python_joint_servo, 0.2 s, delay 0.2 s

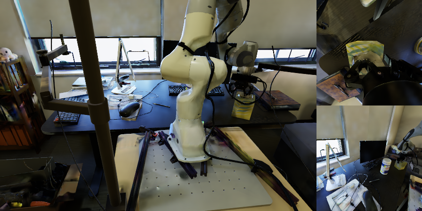R joints -27 21 -24 -132 18 150 -32, 313 -414 112, -1 1 -100, 54 84 0, 61. Camera -666 205 628, 87 -9 -48, -11 -99 0
arm.servo_j([-0.471, 0.370, -0.426, -2.307, 0.317, 2.614, -0.554])
arm.gripper.move(0.061)

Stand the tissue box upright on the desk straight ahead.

arm.servo_j([-0.482, 0.367, -0.410, -2.316, 0.328, 2.640, -0.561])
arm.gripper.move(0.021)
